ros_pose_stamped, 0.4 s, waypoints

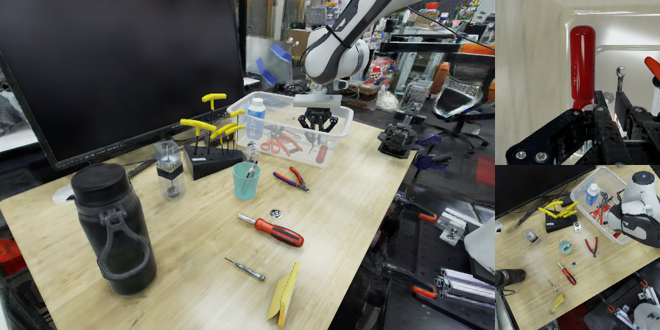R 493 -200 54, -15 -1 -99, 98 14 -15, 16. Camera 293 569 434, 44 -71 -55, -83 -55 5
pose: {position: {x: 0.4934, y: -0.1998, z: 0.0537}, orientation: {x: -0.655, y: -0.752, z: 0.055, w: 0.055}}
gripper: {position: 0.0162}

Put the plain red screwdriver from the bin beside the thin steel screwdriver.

pose: {position: {x: 0.4798, y: -0.2026, z: 0.0553}, orientation: {x: -0.640, y: -0.736, z: 0.137, w: 0.171}}
gripper: {position: 0.0166}
